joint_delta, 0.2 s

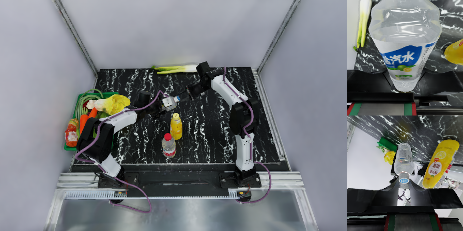R joints 21 121 108 -57 -48 82, 378 -1 193, -5 77 -64, -80 -41 -43, 29. L joints -24 95 54 0 22 44, 380 99 91, 50 -61 -61, -86 -35 -36, 55. Camera -176 9 958, 51 2 -86, 0 -100 -2

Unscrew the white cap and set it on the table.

R508545600454503157487 L499500502499501499489
